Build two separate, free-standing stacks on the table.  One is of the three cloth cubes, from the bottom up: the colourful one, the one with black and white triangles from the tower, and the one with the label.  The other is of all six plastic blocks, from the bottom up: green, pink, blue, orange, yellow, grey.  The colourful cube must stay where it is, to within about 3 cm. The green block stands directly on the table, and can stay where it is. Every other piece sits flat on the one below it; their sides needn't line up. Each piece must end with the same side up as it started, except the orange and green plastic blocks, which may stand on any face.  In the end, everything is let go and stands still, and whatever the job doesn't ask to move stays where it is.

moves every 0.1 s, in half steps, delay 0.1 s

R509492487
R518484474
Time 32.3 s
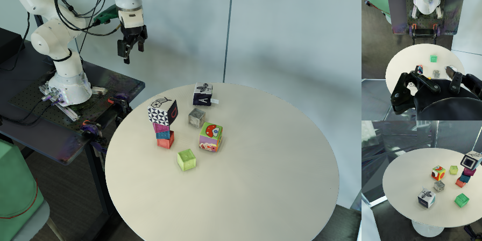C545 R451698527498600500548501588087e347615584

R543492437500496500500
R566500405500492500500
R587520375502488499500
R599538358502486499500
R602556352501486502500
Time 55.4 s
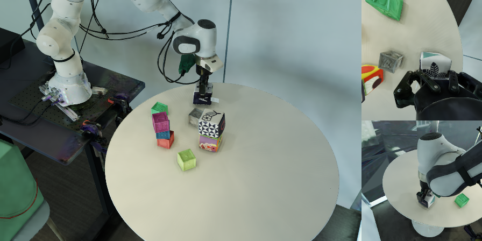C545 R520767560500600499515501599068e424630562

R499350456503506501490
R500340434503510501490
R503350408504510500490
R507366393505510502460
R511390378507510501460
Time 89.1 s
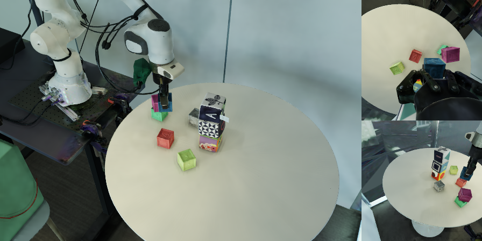C545 R478741516502600500495500600050e388613562

R446508610500506504490
R454518580499506503490
R466522545498506501490
R474526524497506499490
R481522511499506498490
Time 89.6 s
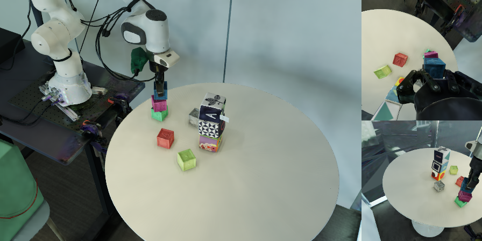C545 R473743534500600501495499600050e381611568

R484520508
R487514506
R489510505
R491506504
R491504504
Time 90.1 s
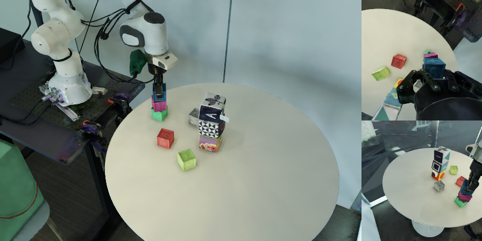C545 R472746534500600501495499600050e382611568

R491502504
R493500503
R495498503
R496496502
R498494501
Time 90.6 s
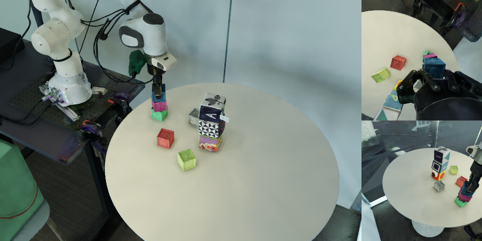C545 R471747535500600501497499600050e382611568

R497494499
R497494499
R497496499
R497496499
hold
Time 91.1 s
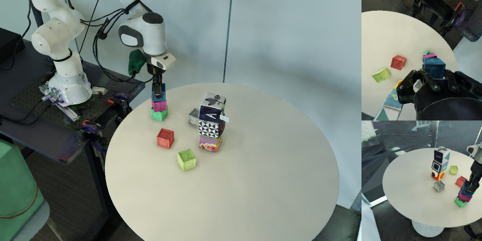C545 R471747535501600501497499600050e381611568

hold
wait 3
R497506499
R497510499500500504490
R498512501
R500514500
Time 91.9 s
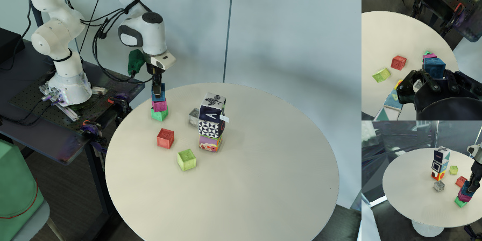C545 R471747535501600500497500600050e381611568

R502512499502500504525
R503512501502500504525
R504512500502500504525
R504512500502500504519
R504512500502500504510
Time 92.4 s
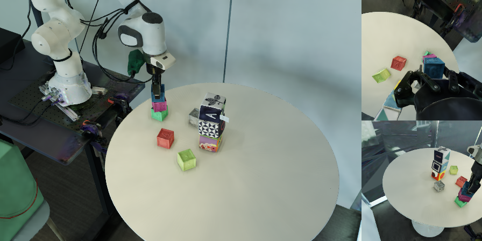C545 R470747535500600500497500600070e381611568

R504510500
R506506499
R508502498
R505500497
R504498498
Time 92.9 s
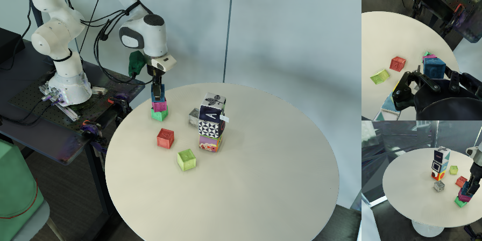C545 R470748535499600501497499600076e383611567

hold
hold
R496498502
R496474500
R496450500
R488404493500500500511
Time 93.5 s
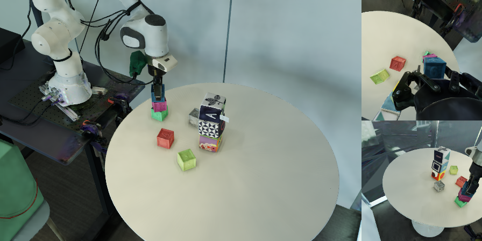C545 R471748535498600501497499600076e382611568

R478364486499500498511
R485378436498500496508
R495408387
R509478352500502496500
R521536335502506499500
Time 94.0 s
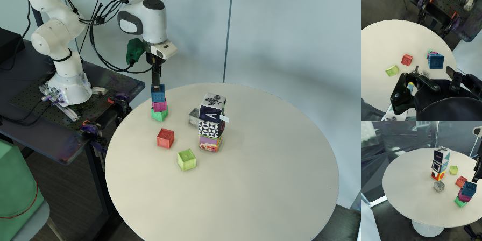C545 R471729526499600500499500600087e375611570

R533592345503524501500
R549628355502542499500
R551646387499550498500
R547648413499552498500
R539624446498540496500
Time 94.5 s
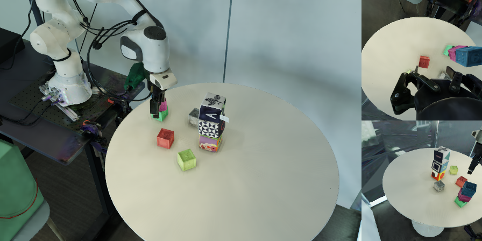C545 R474744500498600501521499598087e391614557

R531598468497528495500
R524568480497516495500
R517546485497510495500
R515524489497504493500
R513510490497502493500
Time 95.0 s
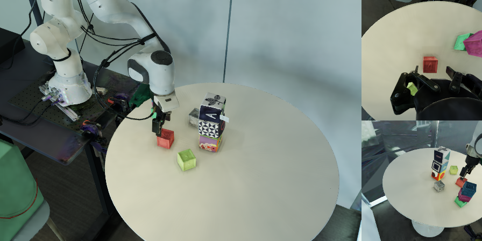C545 R477761496497600502535500594087e404621548

R512502492497502493500
R510500493497502493500
R510500493497502493500
R508500494497502495500
R505502496
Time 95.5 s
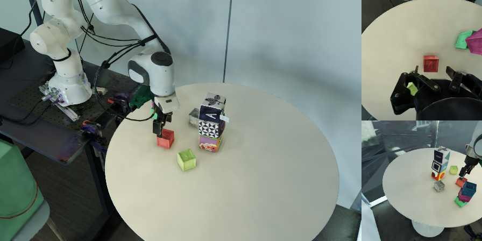C545 R478762495498600501536500593087e404621547

hold
hold
hold
R497500504
R497500504
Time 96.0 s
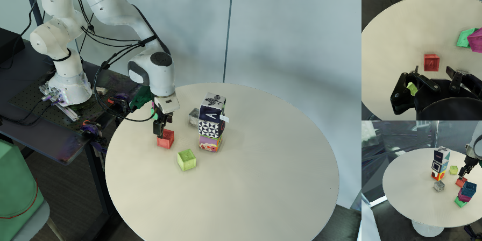C545 R478762495499600500536500593087e405622547

hold
hold
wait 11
R499508503500496500500
R499518503
R499534503
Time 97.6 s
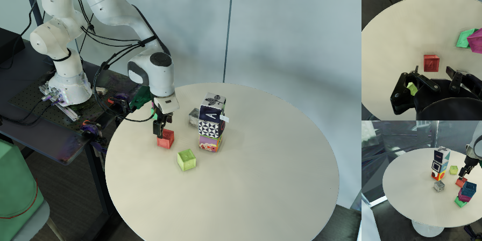C545 R478763495500600500536500593087e405622547

R501548502
R504558498
R505564497
R507558497
R509550496
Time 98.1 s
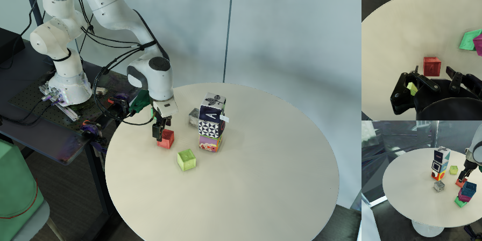C545 R477769496500600500535500594087e407623545

R509538496
R511528495
R513520494
R513516494
R513514494
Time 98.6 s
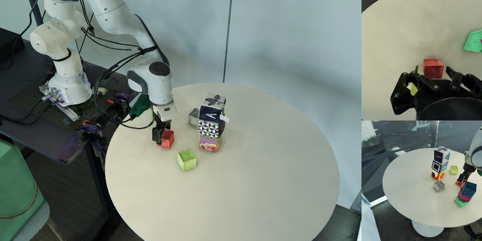C545 R477773496500600500535500594087e410625544

R513514494
R513514494502498499460
R511514495502498499460
R509512496500498500460
R505508497500500500460
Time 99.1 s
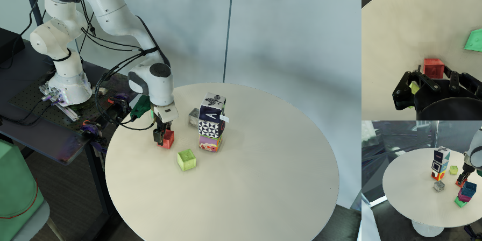C545 R478774495500600500534500594070e411626543

R504502498500500500460
R502498499500500500460
R500500500500500500460
R500500500500500500460
R500500500500500500460
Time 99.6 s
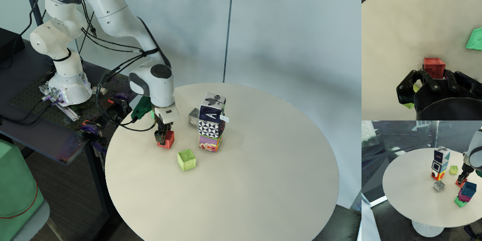C545 R478775495500600500534500594051e411626543

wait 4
R500478500
R500456500
R499410503
R493366508
R483326521
R475302532
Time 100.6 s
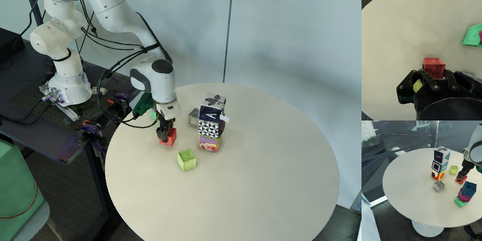C545 R481767494501600500534500594050e408624545

R467296551
R460302565
R453324593
R447346616500504504490
R439394646500504504490
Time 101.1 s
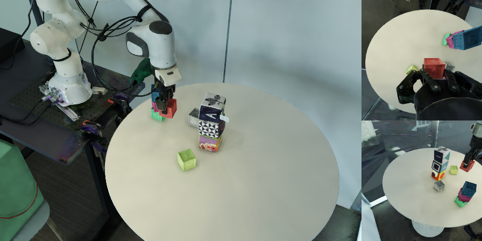C545 R481733501502600500532499595050e389614558

R432434665500504504490
R431482659500506504490
R432514641500506504490
R438534602500506504490
R447542570499508503490
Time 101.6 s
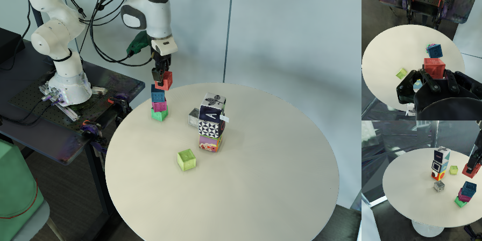C545 R476724528501600501531499595050e374611571

R462540536498508501490
R471536518497508499490
R477528508497506499490
R483522506497506499490
R486514504
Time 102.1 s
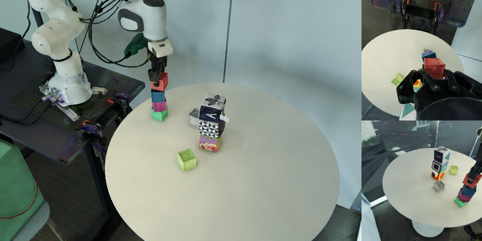C545 R472731534500600501532499595050e372611573

R488510503
R488506503
R488504503
R488504503
R488504503
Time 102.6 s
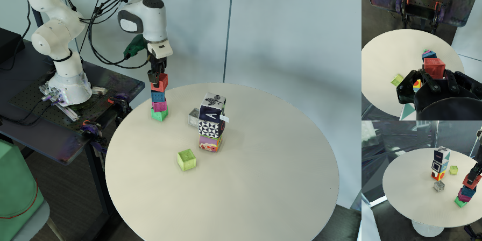C545 R472732534500600501533499595050e373611572

R488502503
R490500502
R494496501
R496494500
R496494500
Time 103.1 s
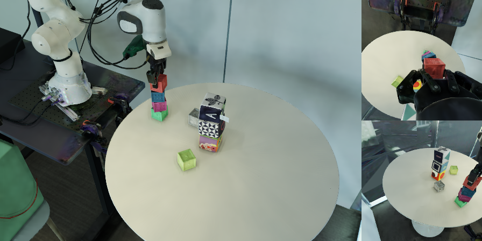C545 R471733535500600501535499594050e372611573

R496494500
R497496499
hold
hold
hold
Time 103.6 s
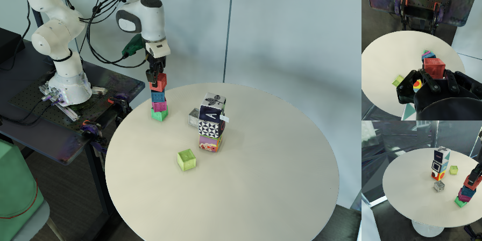C545 R471732535501600500535500594050e371611573

hold
R500506500
R500510500502500504490
R500512500
R502512499
R502512499504500503525
R504510498504500503525
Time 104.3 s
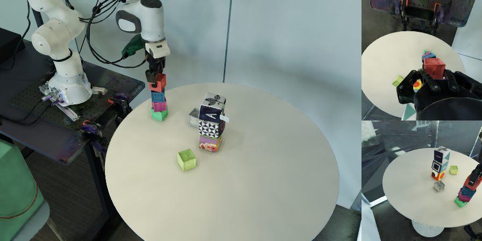C545 R470733535500600500534500594050e371611573

R504510498504500503525
R504510498504500503519
R505510497504500503510
R505508497
R505504497
